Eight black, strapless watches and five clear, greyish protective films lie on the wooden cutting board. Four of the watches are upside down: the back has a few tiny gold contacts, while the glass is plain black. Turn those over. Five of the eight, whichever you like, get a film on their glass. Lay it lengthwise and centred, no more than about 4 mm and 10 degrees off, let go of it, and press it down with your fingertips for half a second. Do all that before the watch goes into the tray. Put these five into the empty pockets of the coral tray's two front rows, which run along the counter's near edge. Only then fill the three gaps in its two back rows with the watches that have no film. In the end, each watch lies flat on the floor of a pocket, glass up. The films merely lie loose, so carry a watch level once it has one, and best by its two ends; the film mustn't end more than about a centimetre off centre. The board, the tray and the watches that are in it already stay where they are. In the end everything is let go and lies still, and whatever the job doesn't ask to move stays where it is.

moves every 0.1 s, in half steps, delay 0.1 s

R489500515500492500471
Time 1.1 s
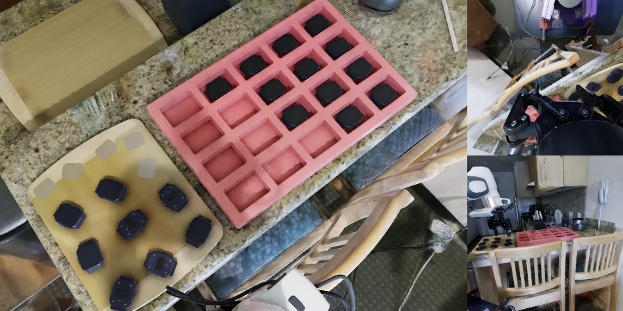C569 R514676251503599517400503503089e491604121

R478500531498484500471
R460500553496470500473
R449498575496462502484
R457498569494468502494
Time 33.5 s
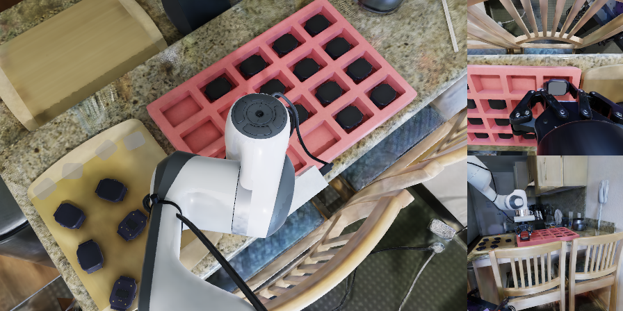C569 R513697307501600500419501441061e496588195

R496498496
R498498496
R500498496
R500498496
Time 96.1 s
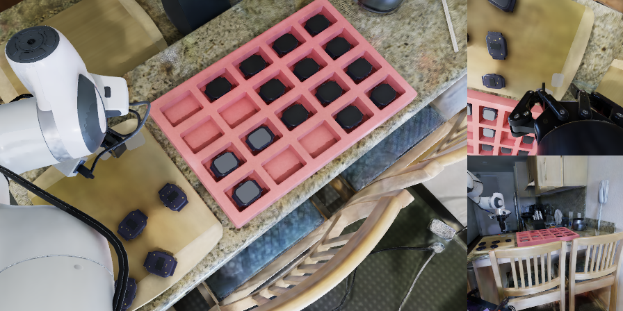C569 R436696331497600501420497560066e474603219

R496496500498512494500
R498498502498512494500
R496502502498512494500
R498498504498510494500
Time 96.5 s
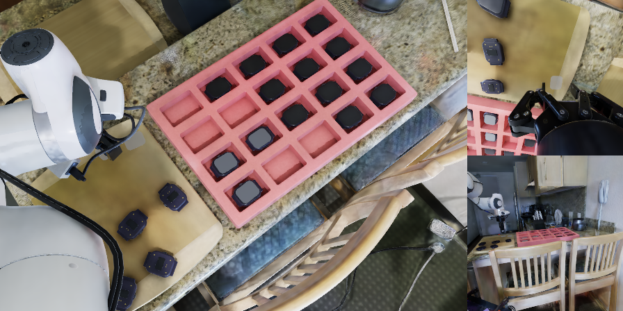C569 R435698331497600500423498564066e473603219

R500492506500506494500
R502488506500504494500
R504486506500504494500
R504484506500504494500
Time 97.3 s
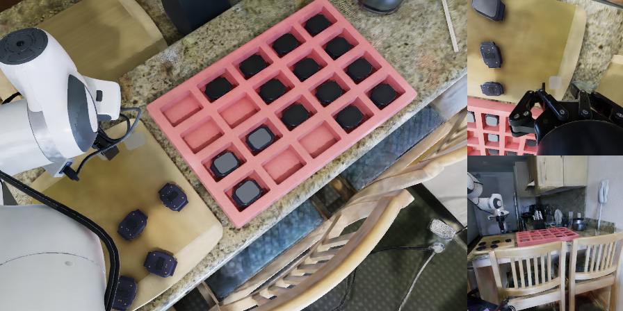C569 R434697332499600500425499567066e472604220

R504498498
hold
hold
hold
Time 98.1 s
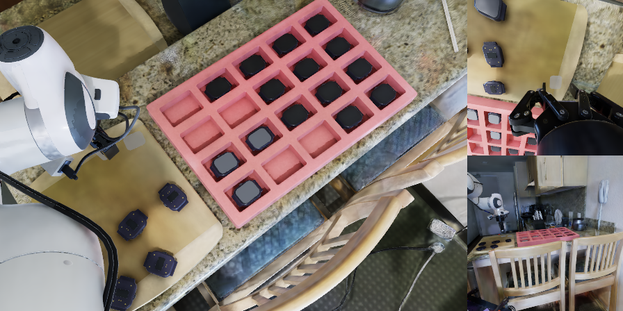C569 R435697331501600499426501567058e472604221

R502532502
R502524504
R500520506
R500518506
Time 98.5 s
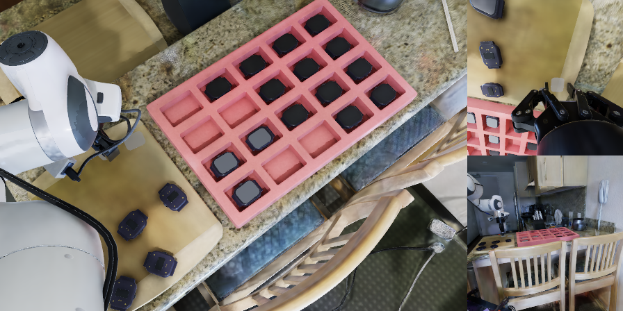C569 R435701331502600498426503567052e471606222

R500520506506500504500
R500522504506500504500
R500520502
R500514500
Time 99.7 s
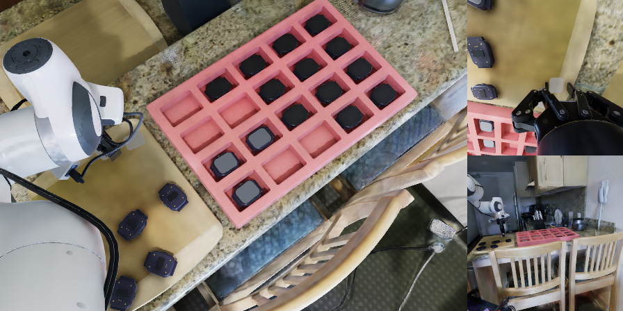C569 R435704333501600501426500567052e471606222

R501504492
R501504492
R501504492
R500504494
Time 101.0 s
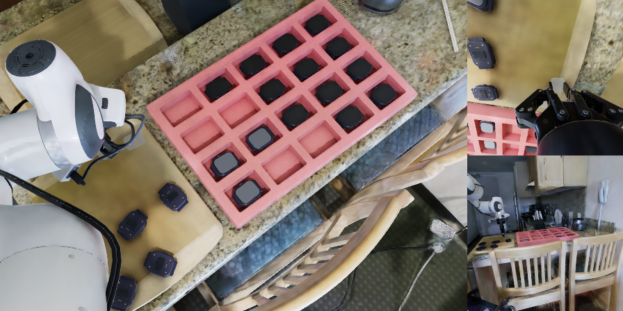C569 R435704332499600501426499567034e472605221

R498502496496498498489
R498502496496498498489
R498502496
R498502496
R498502496
R498502496
R498482496496496498490
R498462496496494498490
R498444474496476498490
R497426456498462500490
R497430432500450500490
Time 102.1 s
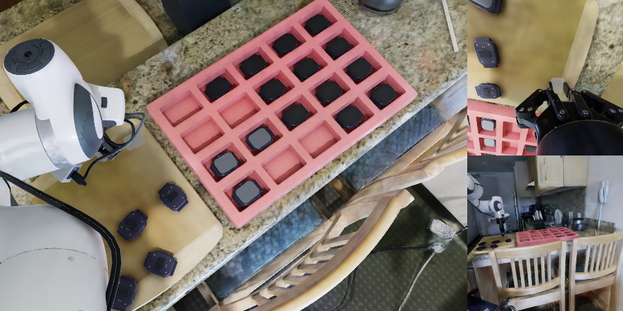C569 R435703331500600500424500565034e472604221

R500440412500446498490
R505458428500460496490
R509470424502458496490
R509480422504454496490
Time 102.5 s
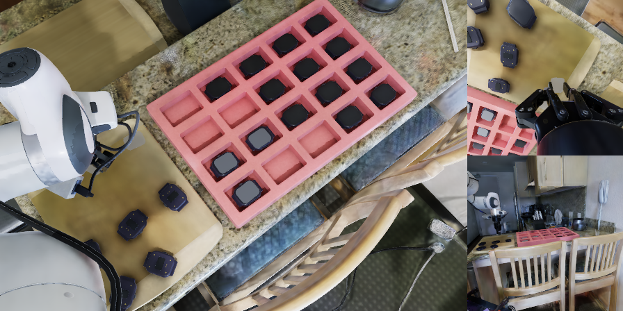C569 R433696319498600498410499544034e476598212

R510484445504464496490
R508484438506460496490
R507482432508454497490
R505482450508464497490
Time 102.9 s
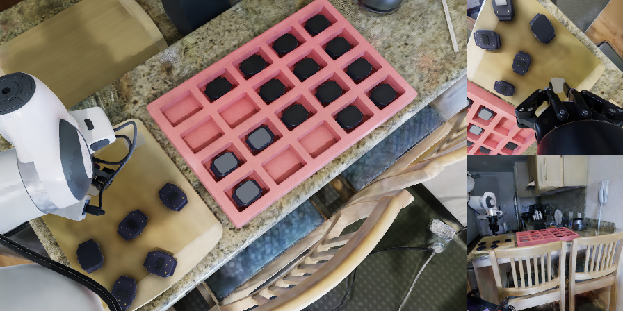C569 R434696308498600497403499525034e479593204

R504480442508460497490
R504478436508454497490
R503478454508464497490
R504478444508460497490
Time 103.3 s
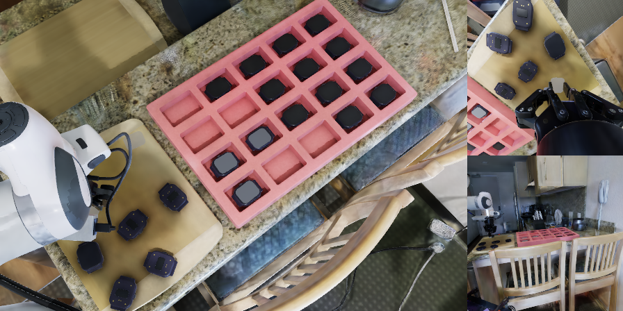C569 R434696299499600496400499508034e482590198

R502478438508454499490
R503480454508464499490
R503480452508462499490
R503480452508462499490
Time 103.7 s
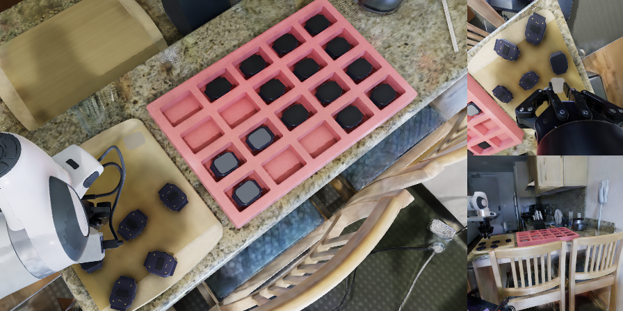C569 R434696289499600496401499488034e485588190

R501482456508464499490
R499484462508468499490
R498488472508472499490
R499488480508474499490
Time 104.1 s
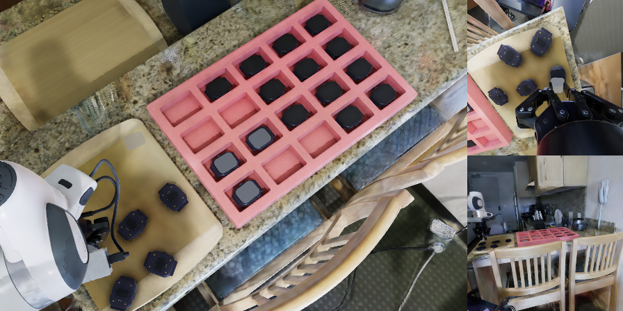C569 R434696278499600496405498470034e488586183

R499490488508478499490
R498486500508484499490
R497488510508490499490
R495492518508494499490
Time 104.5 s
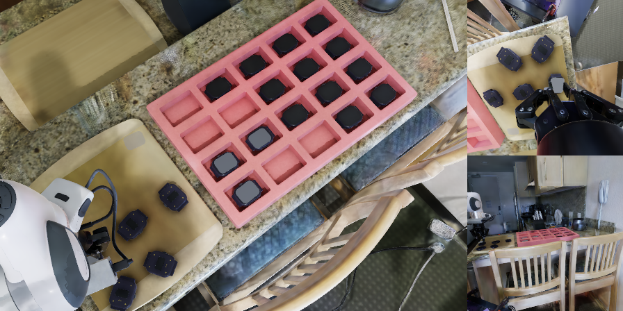C569 R435698274499600496408498462034e490586180

R495496520508496499490
R495500522508496499490
R495498522508496499490
R492494524508496499490
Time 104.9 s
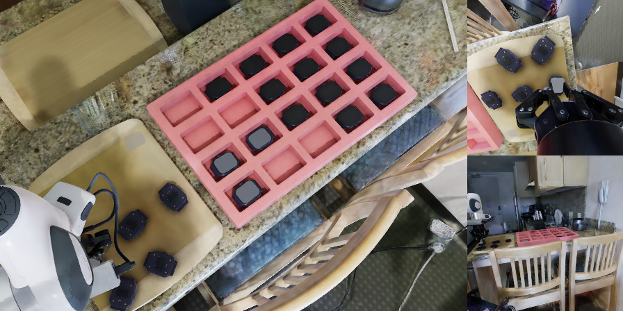C569 R435699273499600496408498461034e490586179

R492490524508496499490
R492486526506496498490
R492486526506496496490
R492486526506496496490
R492486526506496496490
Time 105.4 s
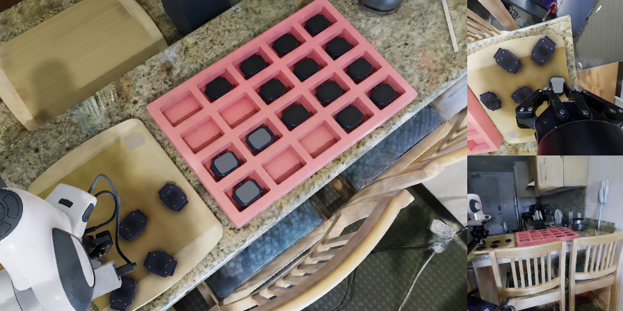C569 R435700273499600497408498461034e490586179

R490486523506498498490
R491488519
R493492514
R495496510
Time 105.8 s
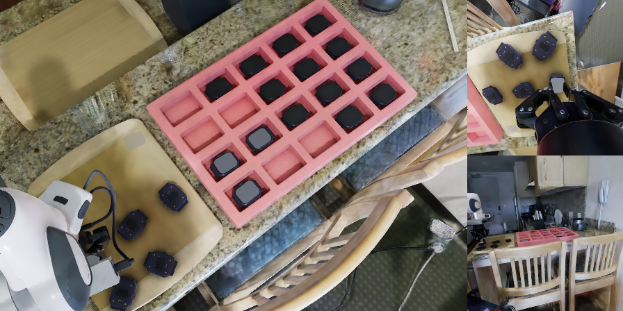C569 R434698275500600500409500459034e490586179

R498500504
hold
hold
hold
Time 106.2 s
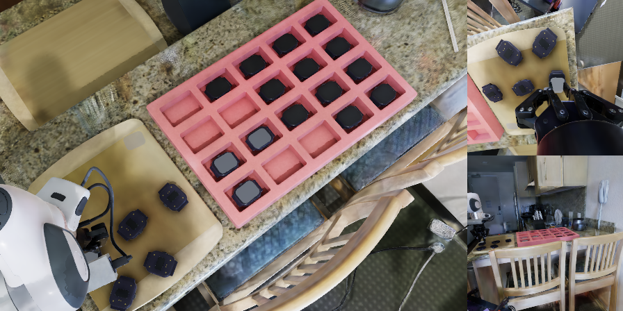C569 R434698276500600500409500459034e490586180

R502500498
R502498498
R502498498
R502498498
R502498496
R504498496
R502498496
R502498498
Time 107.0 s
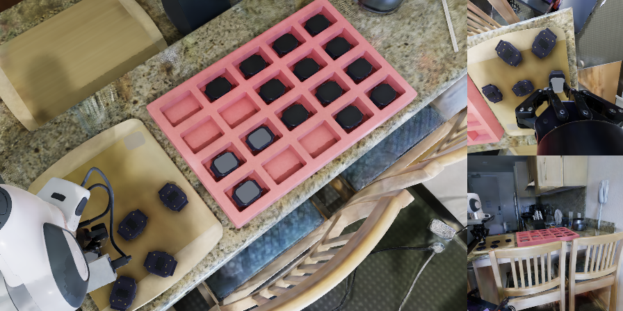C569 R434699276500600500409500460034e490586180

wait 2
R502502494
R505504488
R505504488
R505504490
R505504490
R505504490
R505504490
R505504490
R505502492
R502502494
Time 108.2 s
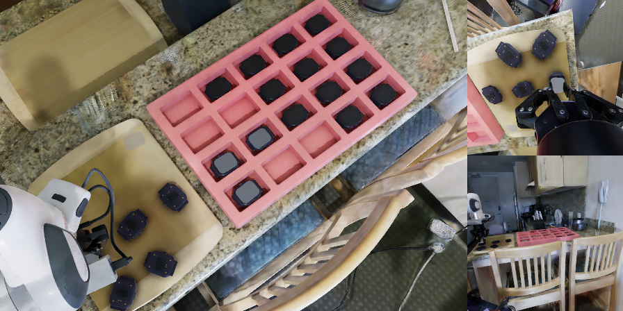C569 R434699275500600499409500460034e490586180

hold
hold
hold
R498500504
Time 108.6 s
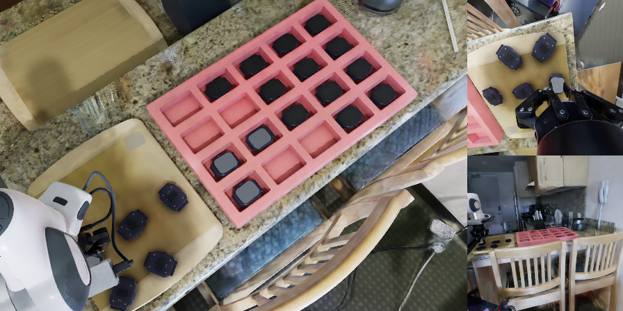C569 R435699274500600499409500460034e490586179

R498502504
R498502504
R498502504
hold
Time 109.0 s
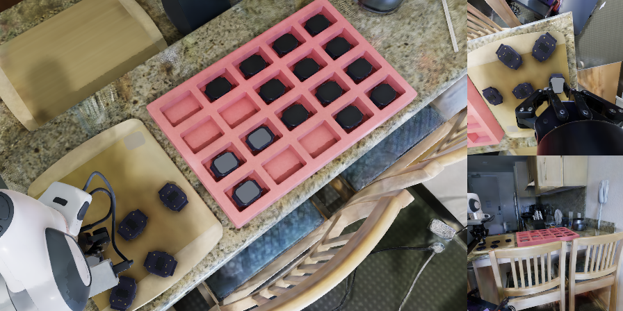C569 R435699275500600500409500460034e490586179

hold
hold
hold
R500500502500500500514
R500500502500500500510
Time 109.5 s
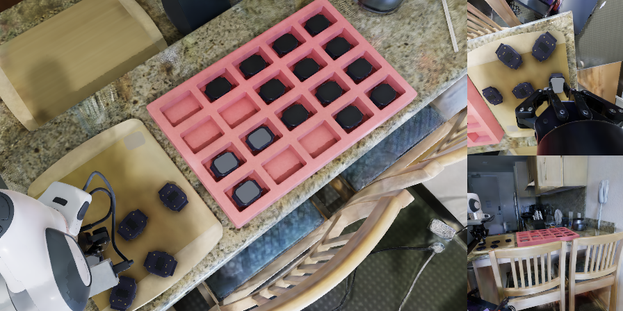C569 R434699275500600500409500460034e490586179

R500494502500500500510
R500488500
R500488500
R500488500
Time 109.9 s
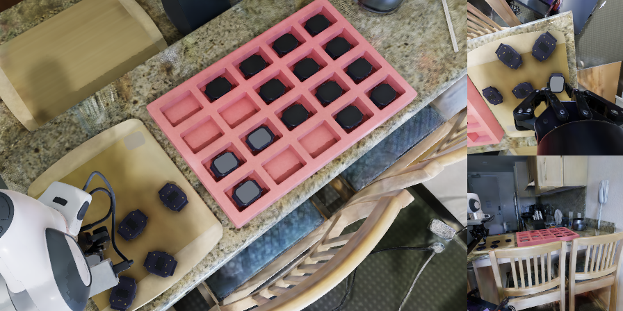C569 R434699275500600500409500460044e490586179

R500488500
R500490500
R500490500
R500494500
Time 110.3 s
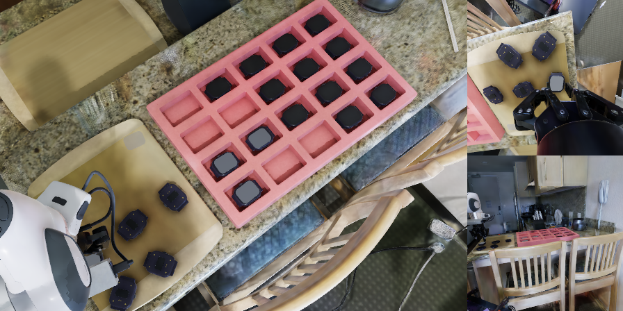C569 R434698275500600501409500460044e491586179

R500496498
hold
hold
hold
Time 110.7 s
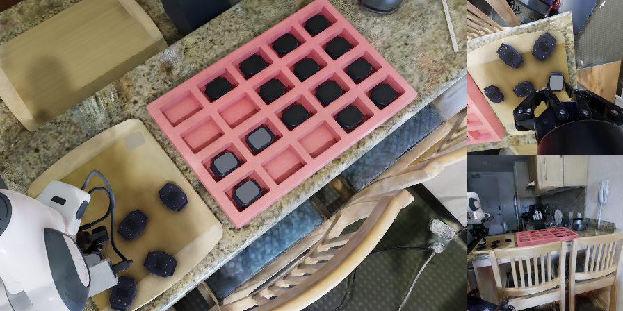C569 R434697275500600501409500460044e491586178

hold
hold
hold
R502504498500500500466
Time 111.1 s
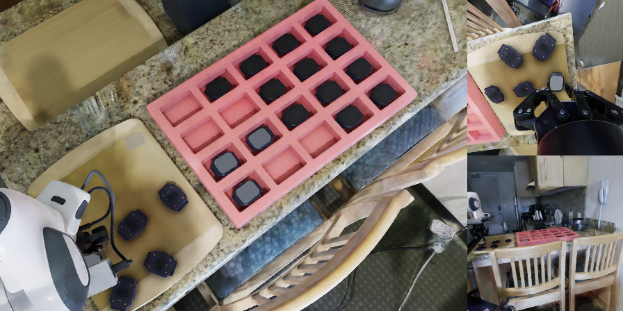C569 R434697275500600500409500460044e491586178

R502506496500500500466
R502514496500500500469
R502520496500500500479
R502528496500500500489
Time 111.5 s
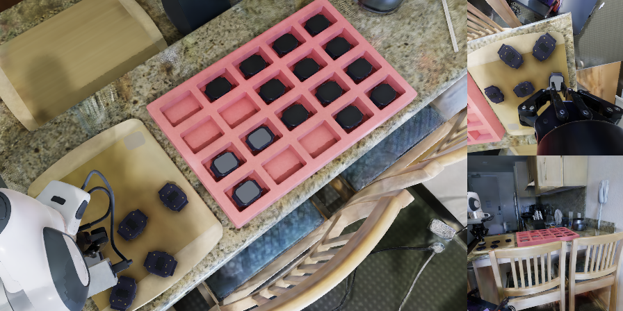C569 R434697275500600500409500460016e491586179

R502534498
R502540500
R500542502
R500536504
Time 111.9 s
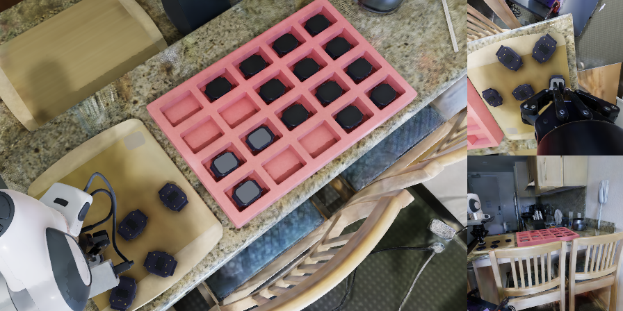C569 R435700274501600499409500460010e490586179

R500532504
R500532504
R500532504
R500532504
R500532504
R500532504
R500532504
R500516504
R500500504
R500488504
R500478504
R500478504
R500484500
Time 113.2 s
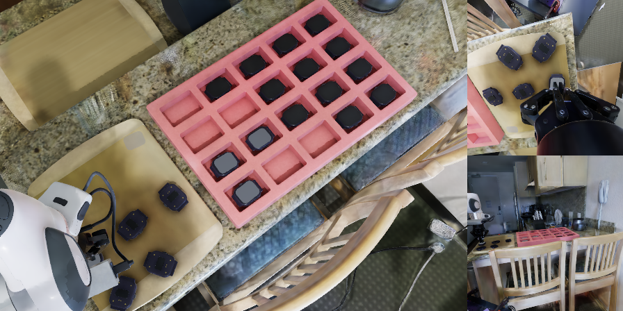C569 R435698274500600499409500460010e490586179

R502492498
R502498498
hold
hold
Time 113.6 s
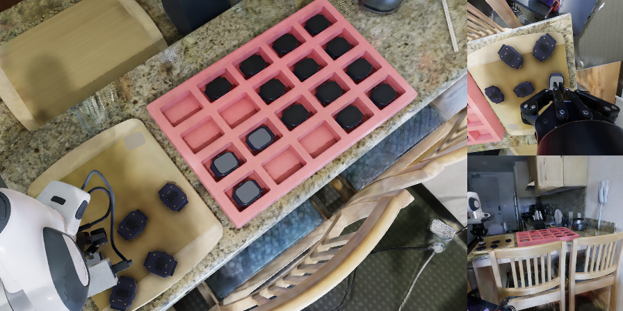C569 R435697275500600500408500460010e491586178

hold
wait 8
R500500498500516500540
R500500498500532500540
R500500500500544500540
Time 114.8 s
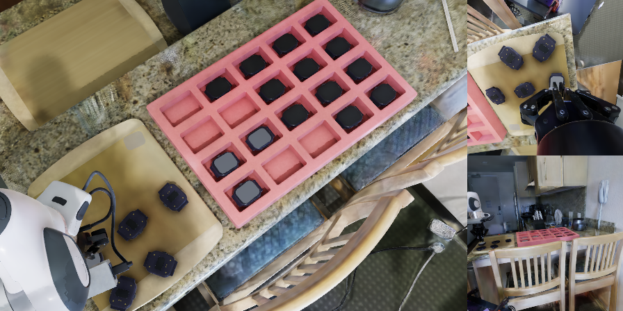C569 R435697274500600500408500461012e491586178

R498500500500550500540
R498502500500552500540
R498500500498554500534
R498502500498554500524
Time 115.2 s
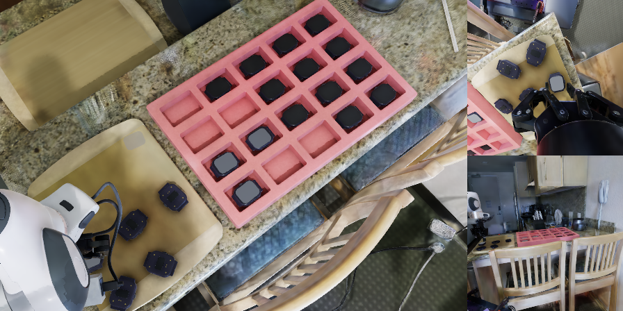C569 R435697274500600500401500487056e491586178

R496500502500554502515
R494500502500554502505
R494500502500554502500
R494500502498556502500
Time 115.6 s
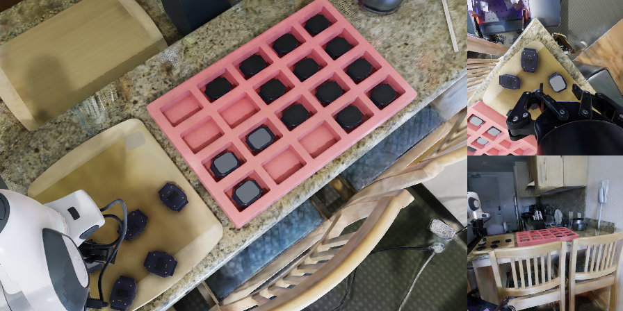C569 R435697274501600501401501515076e490586178

R494500502498556502500
R494500502498556502500
R492500501498556502500
R490500501498556502500
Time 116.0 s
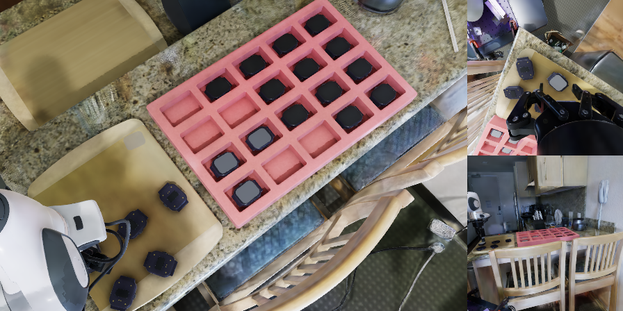C569 R436697275501600501409501542076e490586177

R490500501498554504500
R490500501498554504500
R490500501498556504500
R488500499498556504500
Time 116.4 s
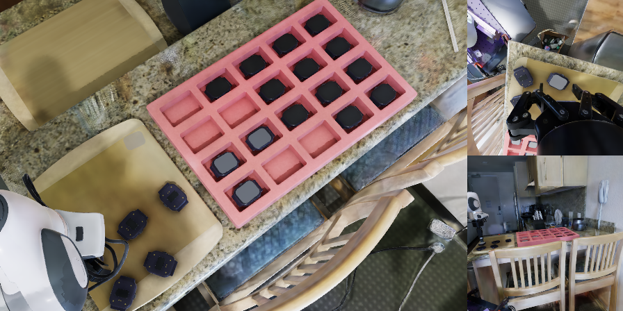C569 R436697275502600501424500565076e490586177

R486500499498556504500
R486500499496556506500
R486500499496556506500
R488506499496540506500
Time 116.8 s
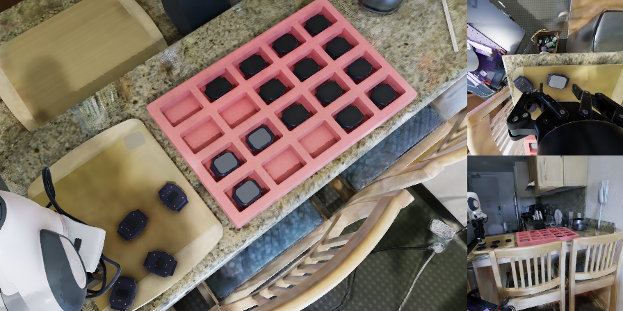C569 R436697275502600502445500583076e489586177

R488510501496524504500
R486518499496512504500
R486522499496508504500
R486526501496504506500
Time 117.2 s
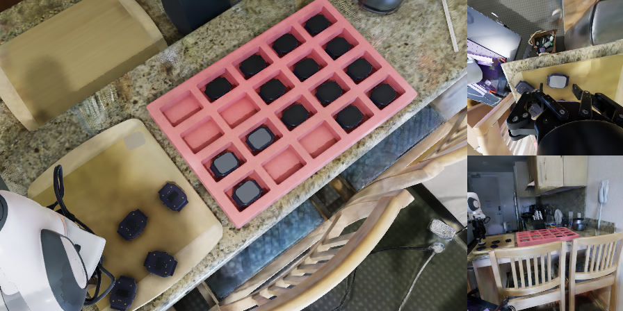C569 R436698274502600501455500589076e489586177

R486528503498504506500
R486530505498504506500
R483530507500502506500
R483524509500502506500
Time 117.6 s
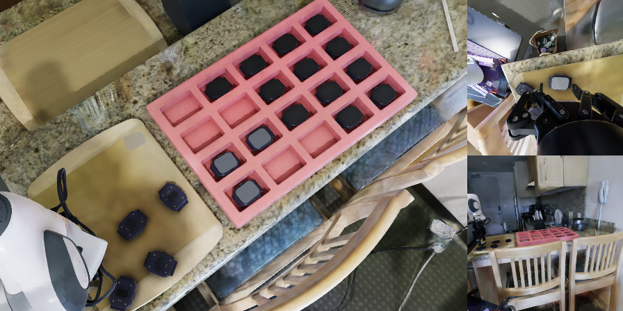C569 R436700274503600500456501590076e488586178

R483518509500502506500
R483514509500502506500
R483510509500502506500
R483510509500502506500
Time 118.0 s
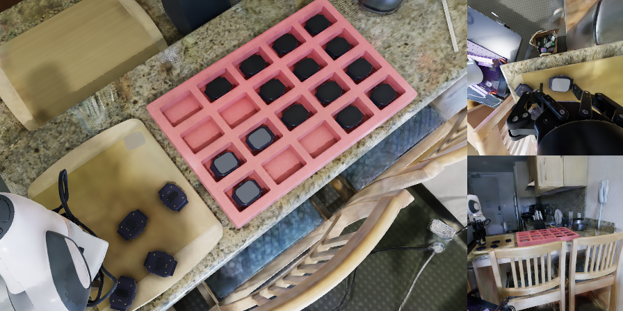C569 R436702273503600500456501590076e488586179

R483510509500502506500
R485510507500502506500
R490508505
R494504504
